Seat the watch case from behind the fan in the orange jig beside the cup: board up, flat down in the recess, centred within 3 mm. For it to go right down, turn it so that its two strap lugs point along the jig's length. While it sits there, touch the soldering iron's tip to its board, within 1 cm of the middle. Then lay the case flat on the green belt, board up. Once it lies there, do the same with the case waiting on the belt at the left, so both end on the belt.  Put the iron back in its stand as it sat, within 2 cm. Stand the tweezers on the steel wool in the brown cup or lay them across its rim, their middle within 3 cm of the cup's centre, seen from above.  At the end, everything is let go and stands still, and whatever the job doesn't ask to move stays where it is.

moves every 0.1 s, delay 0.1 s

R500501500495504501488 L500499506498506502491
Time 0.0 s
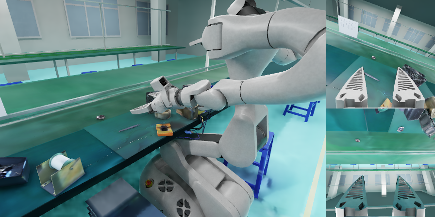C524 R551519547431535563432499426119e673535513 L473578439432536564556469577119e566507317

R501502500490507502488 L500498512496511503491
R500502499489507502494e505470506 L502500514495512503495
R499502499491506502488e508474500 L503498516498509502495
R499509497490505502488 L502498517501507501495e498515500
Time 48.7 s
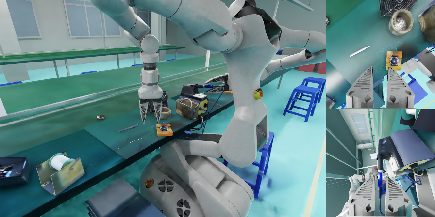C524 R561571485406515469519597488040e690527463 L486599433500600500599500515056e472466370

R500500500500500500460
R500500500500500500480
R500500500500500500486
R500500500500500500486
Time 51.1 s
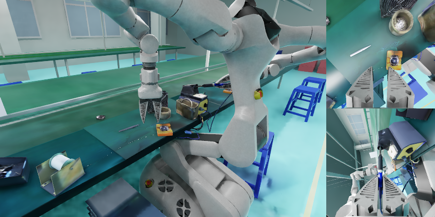C524 R572565475407517468523596484015e689519447 L485598432500600500599500515056e473466369

R511495490
R511495490
R511495489
R510495490e497486490
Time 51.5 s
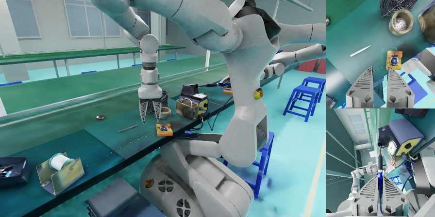C524 R577564471407517468523596484015e688516442 L485598432500600500599500515056e473466369

R508495492e500483494
R500498492500499500490
R493501491501497500490
R489502490501497501490
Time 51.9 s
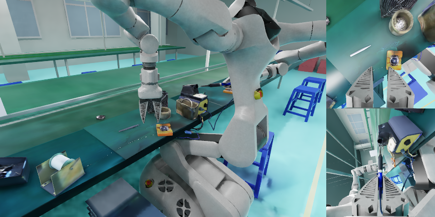C524 R578563468407517467523596484015e687512440 L485598432500600500599500515056e473466369

R488501490501497502490
R487501491502497502490e503501507
R488502491502497501490e503500508
R489503490501497501490
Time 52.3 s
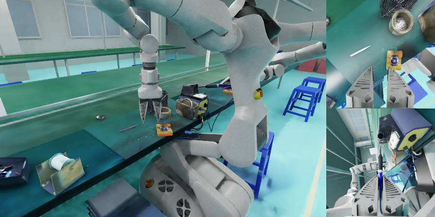C524 R574564464408516464522597486015e688513441 L485598432500600500599500515056e473466369

R492501493
R491500494501498501490
R490502493502498501490
R488502491501498502490
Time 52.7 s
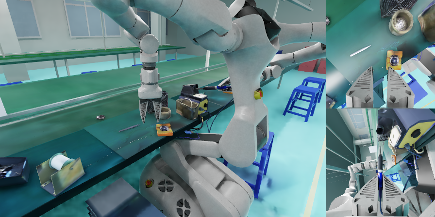C524 R571565461409516461522597488015e688515443 L485598432500600500599500515056e473466369

R488503491501498501490
R488504491502497501490
R488502491502498502490
R488502491501498502490
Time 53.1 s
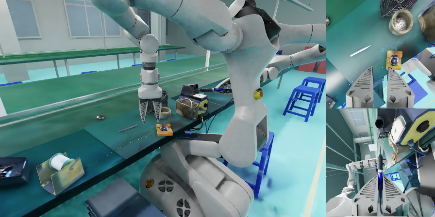C524 R566567457410515459521597489015e688517444 L485598432500600500599500515056e473466369

R491502494
R491502494501498501490
R489503493
R488503492501498501490
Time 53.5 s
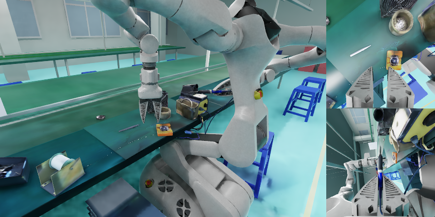C524 R563569454411515457521597491015e688520445 L485598432500600500599500515056e473466369

R488503492
R488503492500498500490
R488503492
R488503491501498501490
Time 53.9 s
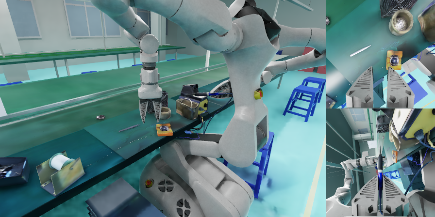C524 R559571450412515455521597491015e688524447 L485598432500600500599500515056e473466369

R491502494
R492504495501499500490
R490505493500499499490
R489504492499498499490
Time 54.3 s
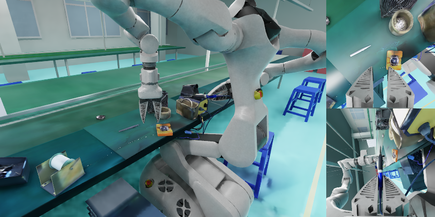C524 R555573447413515453522597492015e687527448 L485598432500600500599500515056e473466369

R489503492
R489505492
R489506492500499499490
R489505492
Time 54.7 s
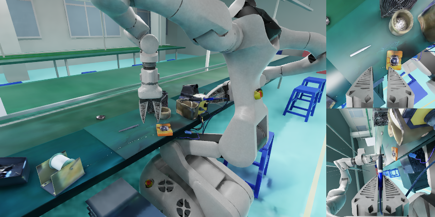C524 R551575443414516451523597491015e687530450 L485598432500600500599500515056e473466369

R491502495500499500490
R491503495500499499490
R490504493499499499490
R490504492499499499490
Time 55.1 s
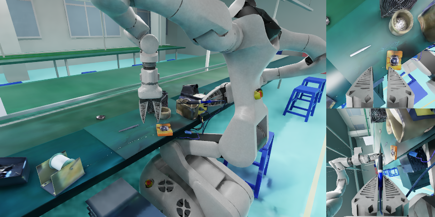C524 R548577440415517450525596490015e686533452 L485598432500600500599500515056e473466369

R489505493499499498490
R489506493499499498490
R489505493499499498490
R489505493499500498490
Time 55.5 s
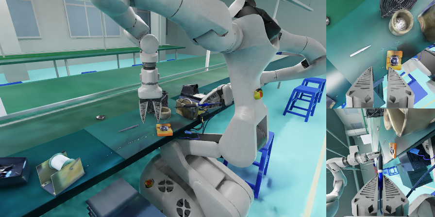C524 R544579436417519448528595488015e685537454 L485598432500600500599500515056e473466369

R492503495
R492503495499500499490
R490504492498500498490e498508507
R489504492498500497490
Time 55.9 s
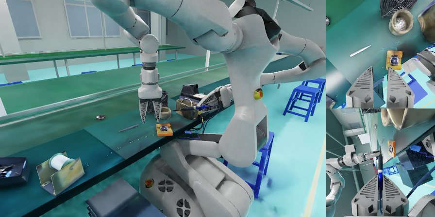C524 R541581432417520447531594486015e684540455 L485598432500600500599500515056e473466369

R490505492499500497490
R489503492499500498490
R489503493499500498490
R490503494499500498490
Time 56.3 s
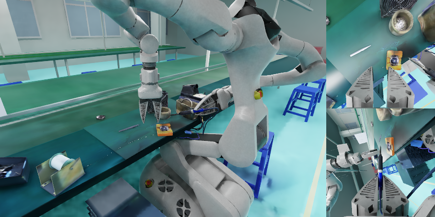C524 R537584428419522446535592484015e683543456 L485598432500600500599500515056e473466369

R491502496
R492502497499500499490
R493505497
R493505497500501499490
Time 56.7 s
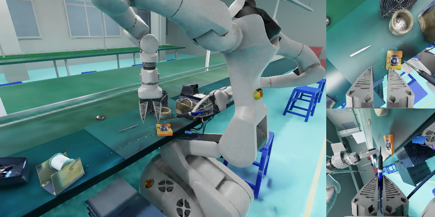C524 R535585425420523445537591483015e681547456 L485598432500600500599500515056e473466369

R494505498
R495504498500501499490
R495505498
R495504499500501499490
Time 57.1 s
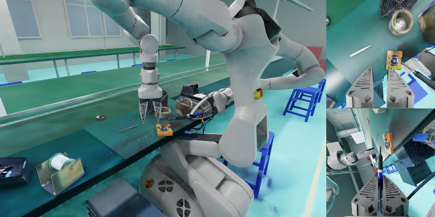C524 R533586423420524446539591482015e679548454 L485598432500600500599500515056e473466369

R496504500
R496503499500500499490
R497503499
R496502500
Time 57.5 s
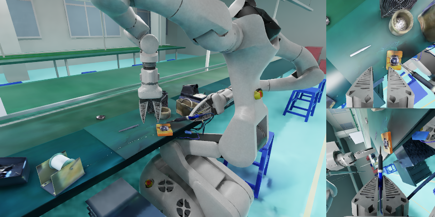C524 R532588422420525445540590482015e678550454 L485598432500600500599500515056e473466369

R497502500499501499490
R497503500
R497502500
R497502500
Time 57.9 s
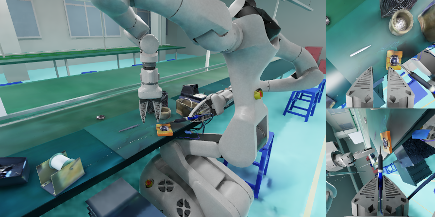C524 R531589421420525445541589481015e678550453 L485598432500600500599500515056e473466369

R498502500
R498502500
R498502500
R497503500
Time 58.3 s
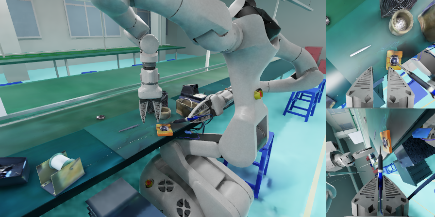C524 R530589420420525445541589481015e677551453 L485598432500600500599500515056e473466369

R497503500
R497502501500501499490
R497502501
R498500501e500502504
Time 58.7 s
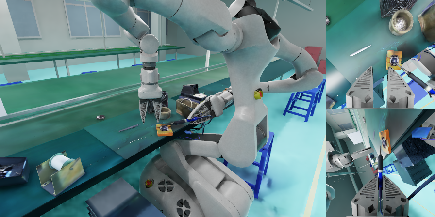C524 R530590420420526446541589481015e677551452 L485598432500600500599500515056e473466369

Re500502505
hold
hold
hold
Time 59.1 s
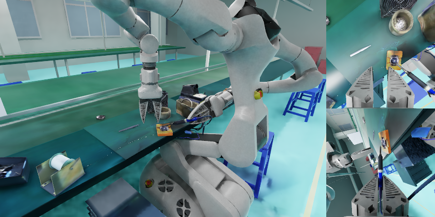C524 R529590420420526446541589481015e677551453 L485598432500600500599500515056e473466369

hold
hold
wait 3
R500502500
R500504501
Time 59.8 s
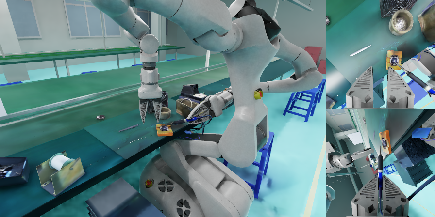C524 R529590420420526446541589481015e677551453 L485598432500600500599500515056e473466369

R501506501
R502506500
R502505500
R502505500
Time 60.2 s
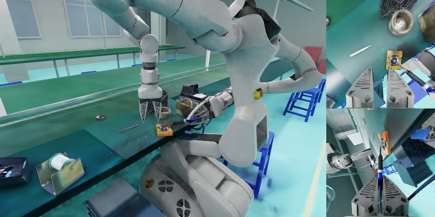C524 R529592421419525446541589481015e677552453 L485598432500600500599500515056e473466369

R501504501
R501504501
R502504500
R502504500
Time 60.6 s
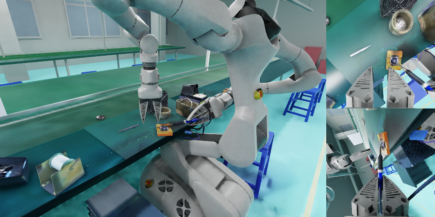C524 R529593421419525446541589481015e677552453 L485598432500600500599500515056e473466369

R502505500
R502505500
R501504500
R501504500
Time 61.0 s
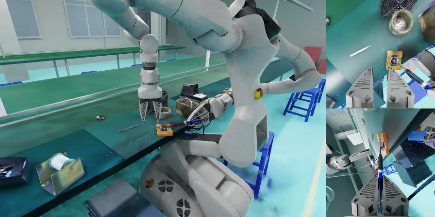C524 R529594421419525446541589480015e677552454 L485598432500600500599500515056e473466369

R501504500
R501504500
R501504500
R502505499
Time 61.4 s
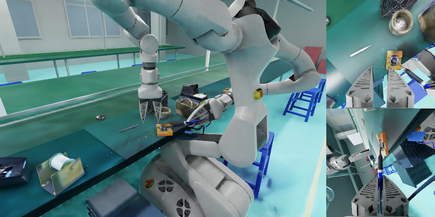C524 R529594421419525446541589481015e676553454 L485598432500600500599500515056e473466369

R502504499
R501504499
R501504500
R502504500
R502503500
R501502500
R501502500
